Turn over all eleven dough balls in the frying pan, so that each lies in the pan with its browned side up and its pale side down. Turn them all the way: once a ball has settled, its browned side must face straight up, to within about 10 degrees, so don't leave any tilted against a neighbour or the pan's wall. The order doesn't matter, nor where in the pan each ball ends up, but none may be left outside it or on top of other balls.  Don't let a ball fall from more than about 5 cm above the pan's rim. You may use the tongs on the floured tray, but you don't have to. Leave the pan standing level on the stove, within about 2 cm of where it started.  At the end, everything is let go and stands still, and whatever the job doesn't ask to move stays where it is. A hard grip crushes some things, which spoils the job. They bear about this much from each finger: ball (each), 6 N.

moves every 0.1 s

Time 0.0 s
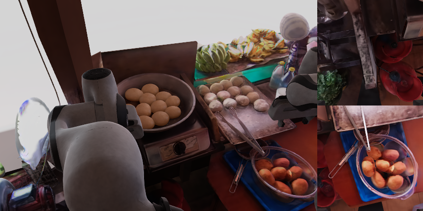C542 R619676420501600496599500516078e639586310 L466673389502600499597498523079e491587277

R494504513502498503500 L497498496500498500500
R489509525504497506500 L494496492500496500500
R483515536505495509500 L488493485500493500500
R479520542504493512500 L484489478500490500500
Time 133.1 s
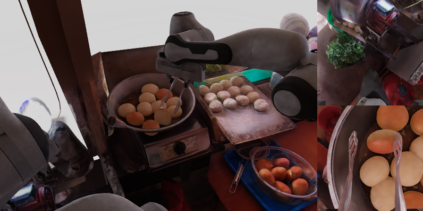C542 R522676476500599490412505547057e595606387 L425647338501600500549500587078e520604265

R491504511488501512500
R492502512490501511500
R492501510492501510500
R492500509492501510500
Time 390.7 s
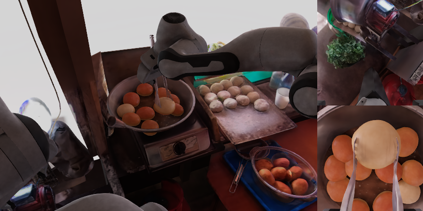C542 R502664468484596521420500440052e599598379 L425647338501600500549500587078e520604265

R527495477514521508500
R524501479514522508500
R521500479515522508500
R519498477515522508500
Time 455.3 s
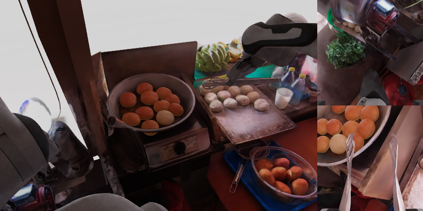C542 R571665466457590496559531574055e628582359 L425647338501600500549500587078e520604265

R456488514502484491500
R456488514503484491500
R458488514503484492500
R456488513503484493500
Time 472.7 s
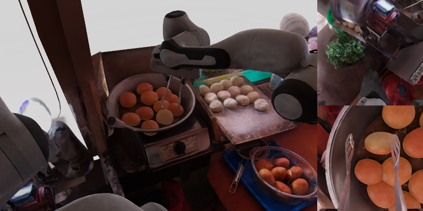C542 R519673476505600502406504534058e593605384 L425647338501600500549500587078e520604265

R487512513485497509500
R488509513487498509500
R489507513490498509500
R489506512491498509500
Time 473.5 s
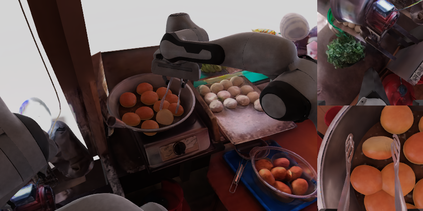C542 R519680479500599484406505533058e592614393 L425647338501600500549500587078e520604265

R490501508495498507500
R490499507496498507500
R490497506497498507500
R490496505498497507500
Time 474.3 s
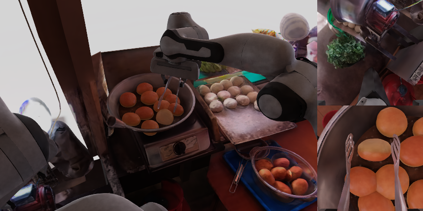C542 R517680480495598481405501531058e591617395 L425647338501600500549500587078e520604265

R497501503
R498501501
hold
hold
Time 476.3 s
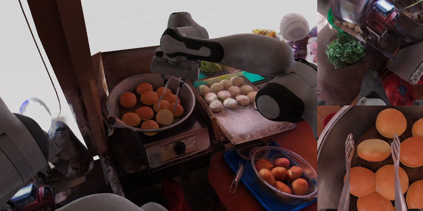C542 R517680481494597478405502531058e591619396 L425647338501600500549500587078e520604265

R499523505496500503500
R495524504498500502500
R493525500
R492523499
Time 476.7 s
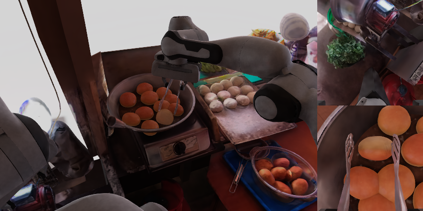C542 R518685481494597475405503532058e591621398 L425647338501600500549500587078e520604265

R493522499
R494520499
R495516499
R495515499
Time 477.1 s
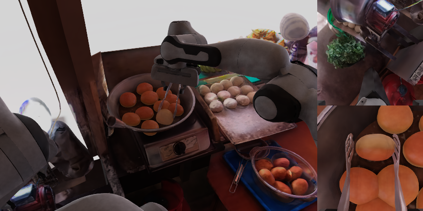C542 R517689480494597475405503532058e591621398 L425647338501600500549500587078e520604265

R495514499
R495515499
R495514498
R495512499
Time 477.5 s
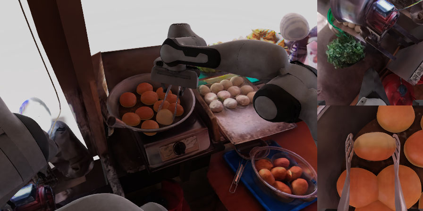C542 R517691480494597475405502532058e591621398 L425647338501600500549500587078e520604265

R495511499
R495509500
R495507500
R496507500
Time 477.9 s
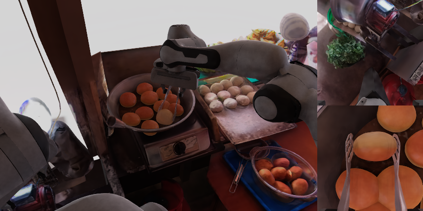C542 R517692479494597475405503532058e591621398 L425647338501600500549500587078e520604265

R496506501
R496506501501499502495
R496505500501499502495
R497504500501499502495
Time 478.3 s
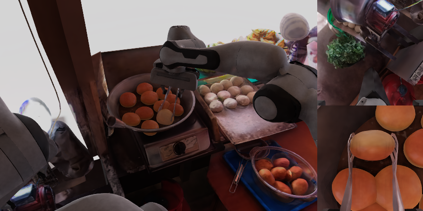C542 R516693479493597475405501532054e591621398 L425647338501600500549500587078e520604265

R499502500500499501495
R500500500500500500495
R500499500500500500495
R500499500500500500495
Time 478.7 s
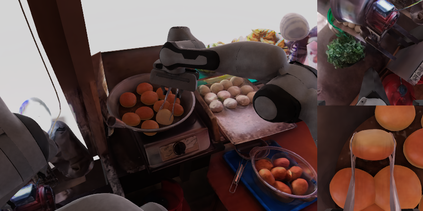C542 R516694479492597476405500531048e591621398 L425647338501600500549500587078e520604265

R500499500500500500495
R500499500500500500509
hold
hold
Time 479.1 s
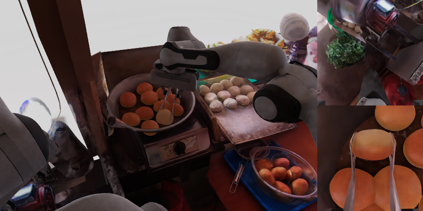C542 R516694479492597476405500531048e591621398 L425647338501600500549500587078e520604265

hold
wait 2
R499482498505500498500
R499465496510500496500
R498445492518500494500
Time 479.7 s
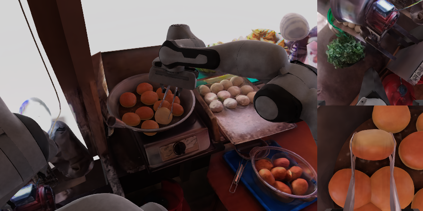C542 R514690480492598480405498531048e591618395 L425647338501600500549500587078e520604265

R500432488523500490500
R501437483526500489500
R502447480527499488500
R502466481527497489500
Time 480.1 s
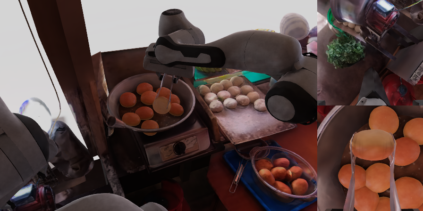C542 R511670476499600504404498527048e591607385 L425647338501600500549500587078e520604265

R502482482526495490500
R502491483526494491500
R502494483526494491500
R503493482527494492500
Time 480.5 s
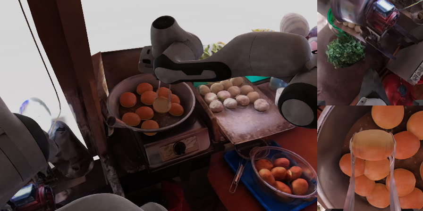C542 R508666471505595530402499520048e593599375 L425647338501600500549500587078e520604265

R502491481527494493500
R503490479527493495500
R503491478526493496500
R504492477526492497500
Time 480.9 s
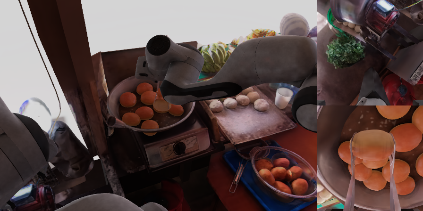C542 R507664466507583555401500512048e595594367 L425647338501600500549500587078e520604265

R504494477526492497500
R504495477526492498500
R504496477526492499500
R504502477527492500500
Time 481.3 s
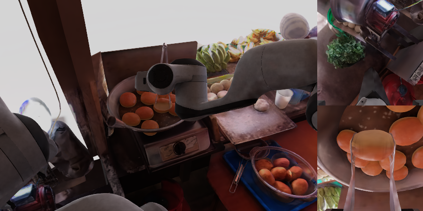C542 R506664460504566575400501503048e598591362 L425647338501600500549500587078e520604265

R504508477527492501500
R504520478525494501500
R504529479524496501500
R504525484520498501500
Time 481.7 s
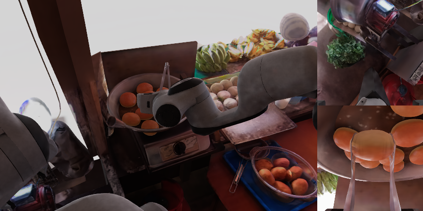C542 R508671452498546589400501498048e598590358 L425647338501600500549500587078e520604265

R501527487521499501500
R497529489524499501500
R495524493521499501500
R493526491522499501500
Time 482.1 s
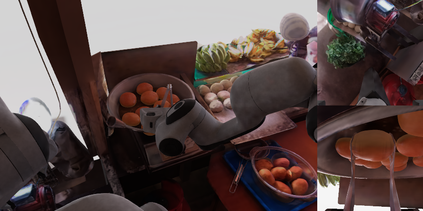C542 R510681447499530595400502498048e593593356 L425647338501600500549500587078e520604265

R492525490523499501500
R492520492521498502500
R492516493518498502500e475517499
R491508497512497502514e484512501
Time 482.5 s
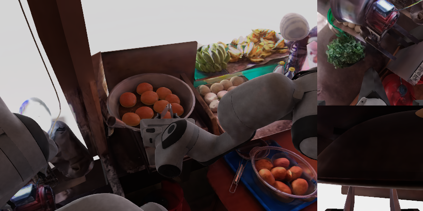C542 R510688444500514599400502500053e586597355 L425647338501600500549500587078e520604265

R492504501508497502505
R493499504506497502495
R493496505505497502495
R493495505505497502500
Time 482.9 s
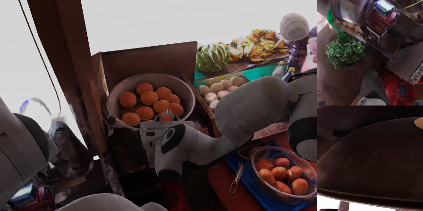C542 R509689443499512599400502499056e584598355 L425647338501600500549500587078e520604265

R493496505505497502495
R494497504504498502500
R495500503
R496501501
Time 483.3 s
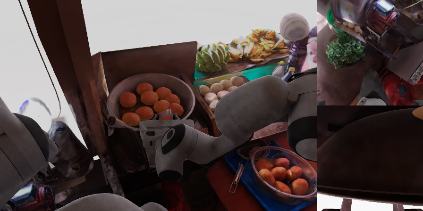C542 R509688444497509600400501497054e584598355 L425647338501600500549500587078e520604265

R496501501
R496501501
R497486501
R499472501
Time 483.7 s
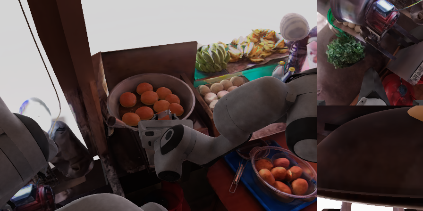C542 R507687444497508600400500497054e584598355 L425647338501600500549500587078e520604265

R500458500
R503448499
R509454504492503502500
R514465510485507506500
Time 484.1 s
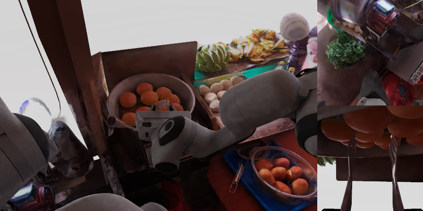C542 R506676446497507600400497498054e588595355 L425647338501600500549500587078e520604265

R518478515479510509500
R517486518476511511500
R515488518475510512500
R513489517475510512500
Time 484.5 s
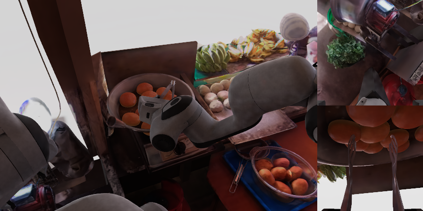C542 R510672453506527596402485511054e594592357 L425647338501600500549500587078e520604265

R512488516476510513500
R511487515476509513500
R510487514476509513500
R510486514476508514500
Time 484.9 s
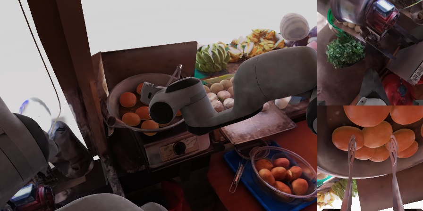C542 R513670459513549586407477527054e597591360 L425647338501600500549500587078e520604265

R509485515477508514500
R509485515477508515500
R508484514477508515500
R507484514477507515500
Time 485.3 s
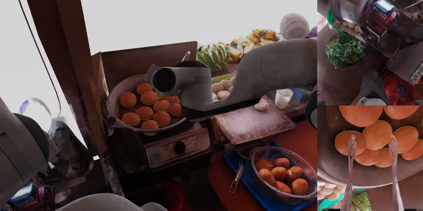C542 R517668465514568572414472544054e599591363 L425647338501600500549500587078e520604265

R505484513478507516500
R504484514479507516500
R503484515479507516500
R503485516479507516500
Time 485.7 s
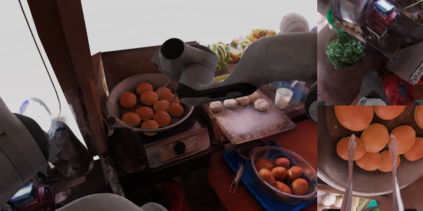C542 R520665471509584554424471558054e601591367 L425647338501600500549500587078e520604265

R502485517479508516500
R501486518479508515500
R500486518479508515500
R499486519479508515500
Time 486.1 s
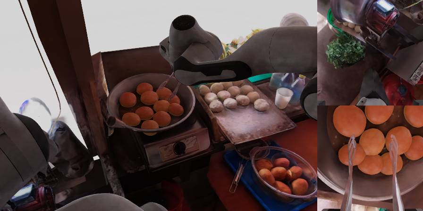C542 R523662476502594534436475573054e601593371 L425647338501600500549500587078e520604265

R498486520479508516500
R497485521480508516500
R497484521480507516500
R497484521480507517500
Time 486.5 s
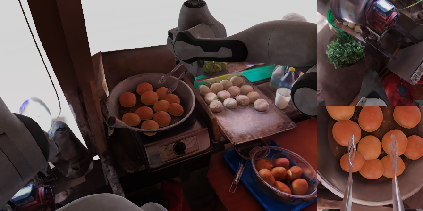C542 R525660482492599514449484584054e601596378 L425647338501600500549500587078e520604265

R496484520481507517500
R495484519484506515500
R493485516487504513500
R490487510491501510500
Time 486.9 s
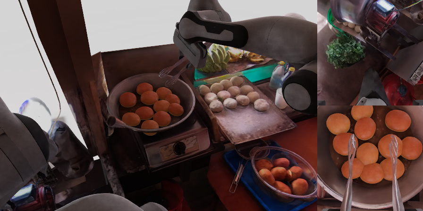C542 R528658487482598499458493591054e601601386 L425647338501600500549500587078e520604265

R489487507493500510500
R490487506493500510500
R491486506493501510500
R494485507492502510500
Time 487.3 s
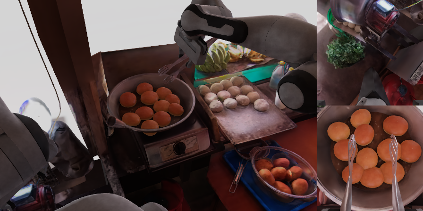C542 R528657489477597492461498592054e601604390 L425647338501600500549500587078e520604265

R494485508492502511500
R493486506494502509500
R491487504497501507500
R489488501499500506500
